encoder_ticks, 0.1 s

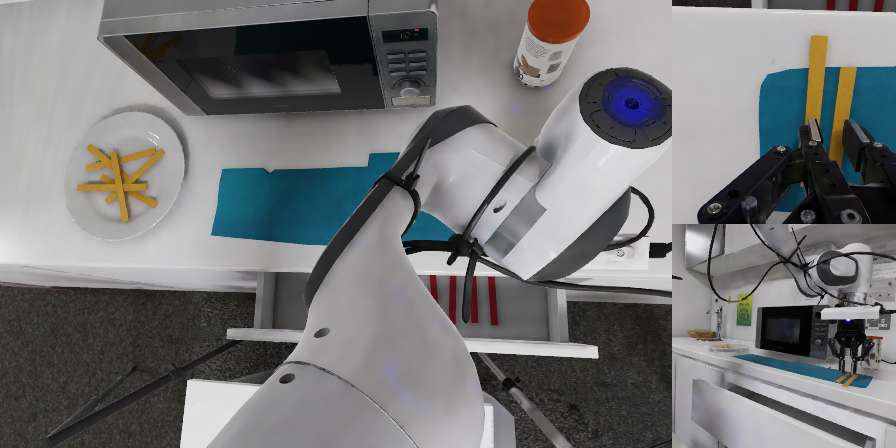R joints -29 9 -8 -120 3 130 -41, 459 -336 34, 1 0 -100, -4 100 0, 24. Camera 293 -198 714, 20 21 -96, 5 -98 -20
1720,2148,1960,677,2083,3522,1586,24

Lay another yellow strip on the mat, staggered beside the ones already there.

1771,2035,2002,592,2060,3488,1668,24
